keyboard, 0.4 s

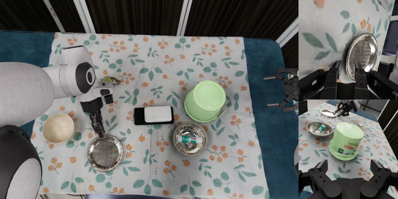R 429 683 293, -88 46 6, -9 -30 95, 85. L -174 804 175, 17 74 -65, 18 -67 -72, 26. Camera 834, 1 93 36, 100 -1 0

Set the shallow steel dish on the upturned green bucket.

L> d2 s8 x1
